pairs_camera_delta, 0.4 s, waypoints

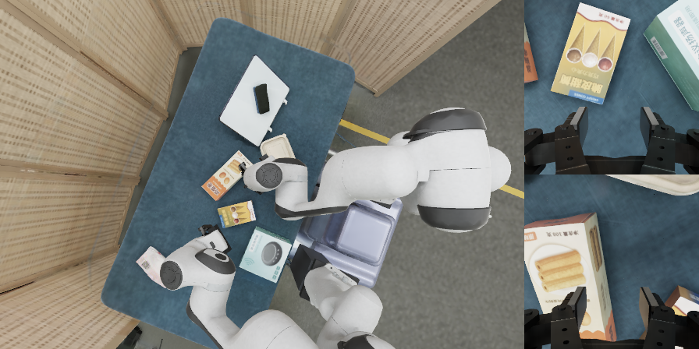R -55 18 977, -23 4 97, 59 80 10, 45. L -156 231 914, 19 -3 98, 53 84 -8, 45. Camera 1098, 0 -5 -100

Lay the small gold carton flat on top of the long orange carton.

R: position x=+17 y=+64 z=+1 rotation rx=-3.6 ry=+5.9 rz=+12.9 grip=+1 | L: position x=-31 y=-25 z=+49 rotation rx=+2.3 ry=+3.1 rz=+7.8 grip=-1
